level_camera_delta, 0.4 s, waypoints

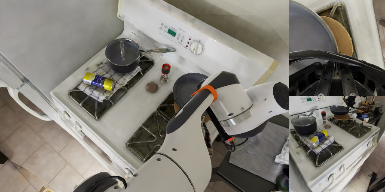R 282 716 293, -16 95 27, 48 31 -82, 5. Camera 827, 1 89 45, 100 -1 0

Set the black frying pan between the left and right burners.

R505487495499500500496
